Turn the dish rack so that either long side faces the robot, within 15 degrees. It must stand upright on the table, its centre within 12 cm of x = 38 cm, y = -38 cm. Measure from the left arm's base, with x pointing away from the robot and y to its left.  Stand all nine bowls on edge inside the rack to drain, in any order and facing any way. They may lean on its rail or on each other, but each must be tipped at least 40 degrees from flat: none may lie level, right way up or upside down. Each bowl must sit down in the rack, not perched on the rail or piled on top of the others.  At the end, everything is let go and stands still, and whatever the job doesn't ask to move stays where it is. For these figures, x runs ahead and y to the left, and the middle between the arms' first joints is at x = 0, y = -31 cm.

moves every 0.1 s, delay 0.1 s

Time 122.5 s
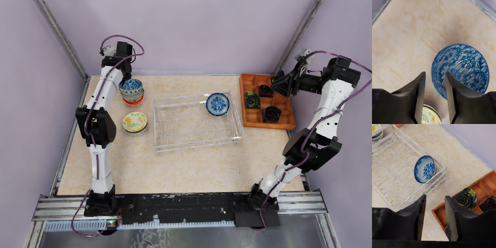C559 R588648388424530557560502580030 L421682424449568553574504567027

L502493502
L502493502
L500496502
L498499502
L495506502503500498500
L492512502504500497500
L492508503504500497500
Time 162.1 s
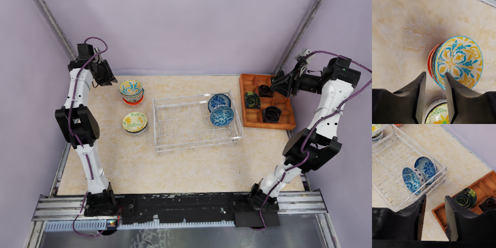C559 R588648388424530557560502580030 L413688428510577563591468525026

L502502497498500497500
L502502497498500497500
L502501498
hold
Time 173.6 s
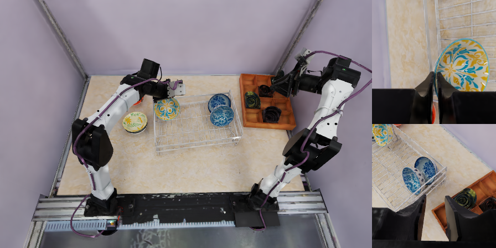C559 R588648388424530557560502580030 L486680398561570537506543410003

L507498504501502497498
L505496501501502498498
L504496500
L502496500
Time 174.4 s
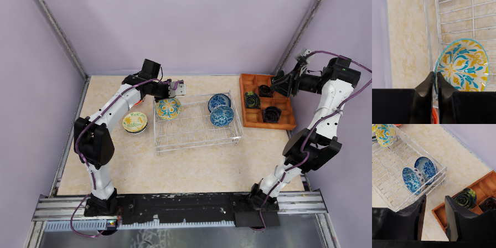C559 R588648388424530557560502580030 L488681399563568537505543410003

L500497501
hold
hold
hold
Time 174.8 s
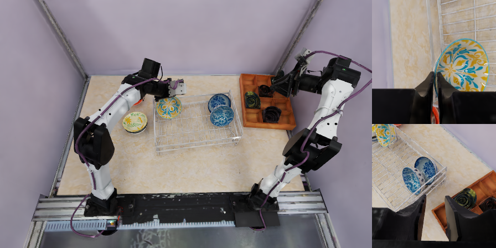C559 R588648388424530557560502580030 L488679400564568537506544411003

L499502499
L499502499
L499502499
L499502499
L499502499
L499502499
L499504500497500500498
L499507500495499500498
L499513503491499500498
L499517504488499500498
L498519505487499499498
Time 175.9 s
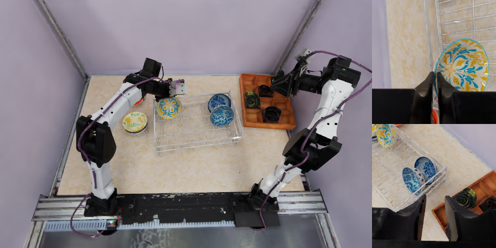C559 R588648388424530557560502580030 L489682401563569535505541409003

L495520504487499499498
L492515500490498499498
L491511500493498499498
L492508500495498499498
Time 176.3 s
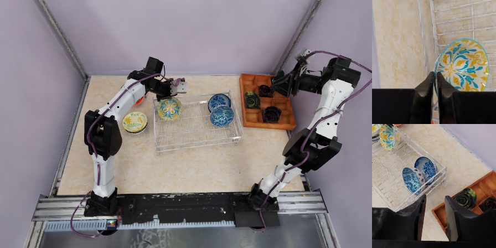C559 R588648388424530557560502580030 L489688403563573528504533406003

L494507501496499498498
L493509502497499498498
L493510503497499499498
L493510504
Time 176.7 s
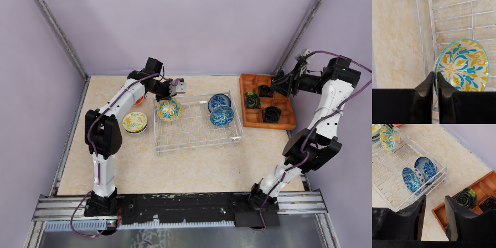C559 R588648388424530557560502580030 L488690404563573527505531405003

L495510503
L495510503
L495508504
L496506503
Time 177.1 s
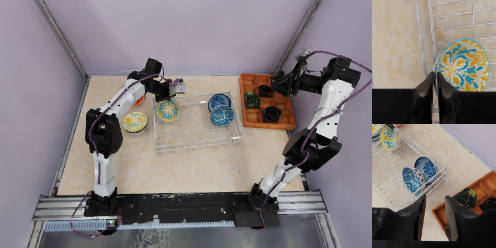C559 R588648388424530557560502580030 L487692404562574526505530405003

L496505503
L497505502
L497505501
L497505501
L497504501
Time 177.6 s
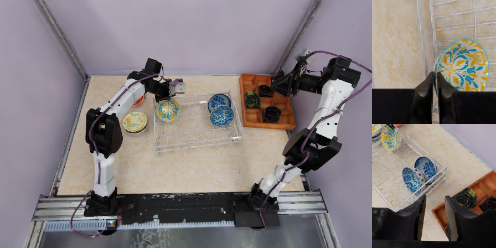C559 R588648388424530557560502580030 L487692405562573527505530405003

L496505500
L497505499
L498505498
L500504498
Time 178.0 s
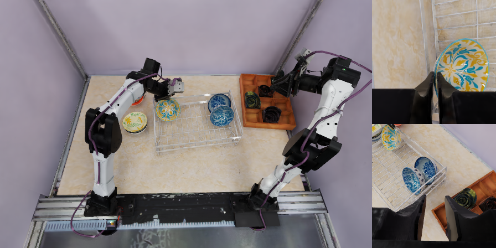C559 R588648388424530557560502580030 L486692406564572527506530405003

L500504498
L500504498
L500504498
L500504498
L500504498
L499504498
L498503498
L498503498
L498503498
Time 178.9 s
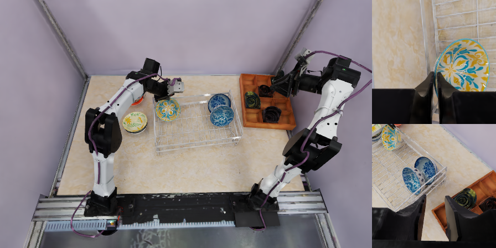C559 R588648388424530557560502580030 L486692406564572527506530405003

L498503498499499501524
L498503498499499501524
L498502498499499501520
L499495501
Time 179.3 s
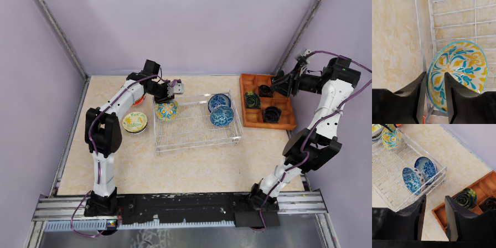C559 R588648388424530557560502580030 L486694405564573526506529404025

L499493502
L500494502
L500493502
L500493502
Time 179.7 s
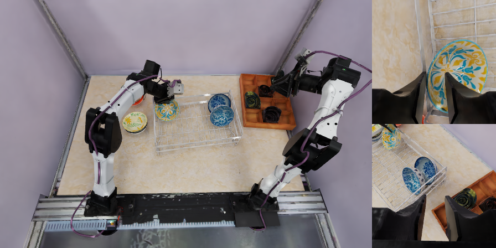C559 R588648388424530557560502580030 L486695405563573526506529404026

L500493502
L501493502
L501494501
L501495499
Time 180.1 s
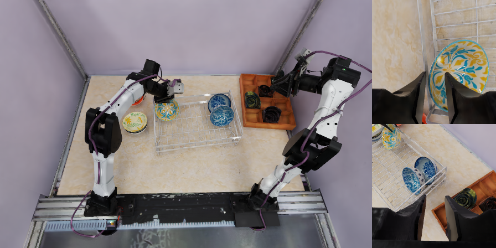C559 R588648388424530557560502580030 L486694405563573527506530405026

L500495497
L500489496
L501483495
L498476495499497499500
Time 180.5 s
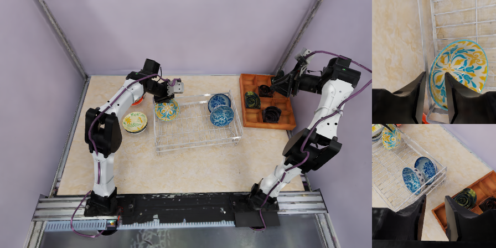C559 R588648388424530557560502580030 L486693405563573527507529405026

L496474494499495498500
L489473496497489497500
L482471498496485495500
L472471505495478493500
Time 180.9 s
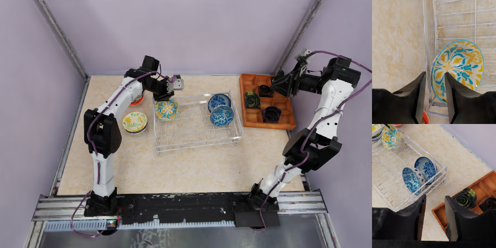C559 R588648388424530557560502580030 L485688405562573528512526404026

L463473511494473492500
L452479518493467491500
L448486521492464490500
L447491523492462490500
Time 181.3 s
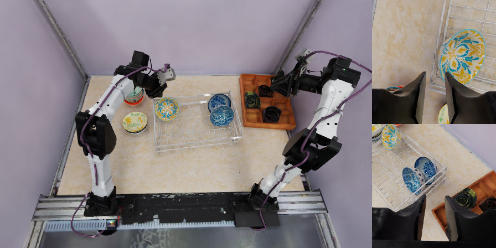C559 R588648388424530557560502580030 L474683408558572538537518409026

L447494523491462489500
L447495523491462489500
L447495523491462489500
L447495525492461489500
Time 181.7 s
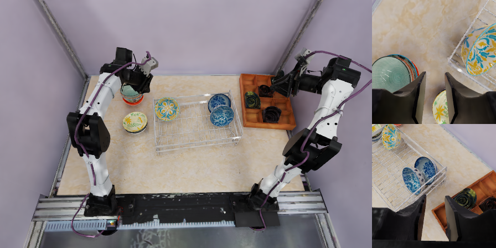C559 R588648388424530557560502580030 L457682414548572550569505428026

L447495528493461490500
L448503528491462490500
L447514527489464490500
L448525523488466491500
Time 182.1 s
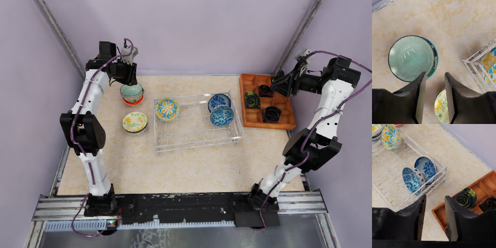C559 R588648388424530557560502580030 L441677421534570563591494458026

L449531519487468491500
L454532517489472493500
L458530516491476493500
L465529513493481495500
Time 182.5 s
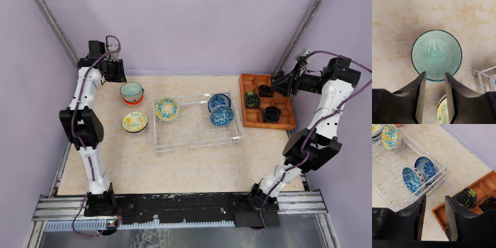C559 R588648388424530557560502580030 L426683427520575563598484488026

L471527511494484496500
L478523509496488497500
L483519508497491498500
L489514506498495499500
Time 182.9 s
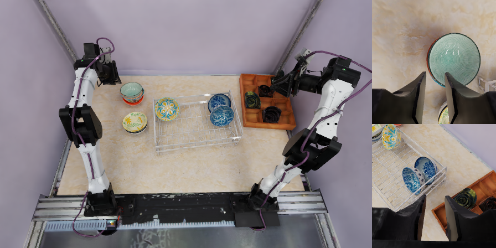C559 R588648388424530557560502580030 L418689429515577562598479503026

L491511506499497500500
L493510505
L494510504
L493510503
